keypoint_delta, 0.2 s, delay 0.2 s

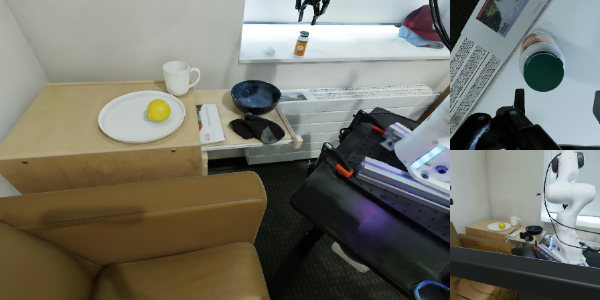R 368 284 1050, 3 100 -1, -68 3 73, 62. Camera 498, 4 72 69, 100 -5 0

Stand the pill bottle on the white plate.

R503536484488503491497498510
